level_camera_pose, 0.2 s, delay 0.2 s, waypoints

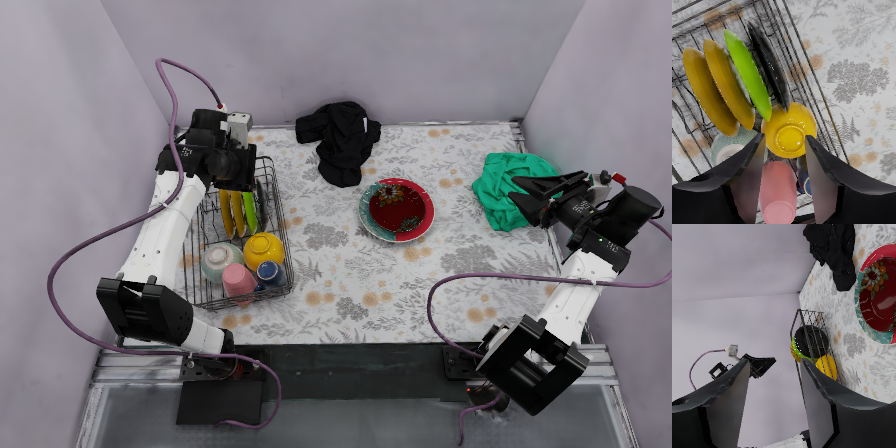R 351 652 466, -45 17 88, 13 98 -13, 42. L -225 708 529, 16 79 59, 98 -5 -19, 33. Camera 960, -2 86 51, 100 3 0
R588663366455517588513598487042 L444677382516579559598495481033

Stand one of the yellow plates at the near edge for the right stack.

R588663366455517587513598487042 L438681380531579553595474484032
